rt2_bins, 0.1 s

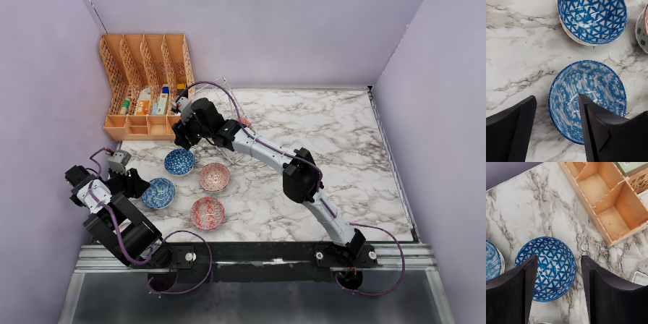R 386 256 166, 35 83 -44, 90 -43 -10, 49. L 237 391 100, 72 -43 -55, -35 -90 25, 50. Camera -168 42 961, 49 -1 -87, -1 -100 0

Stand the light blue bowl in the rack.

0 130 128 121 129 134 122 116 128 128 128 128 128 128 117
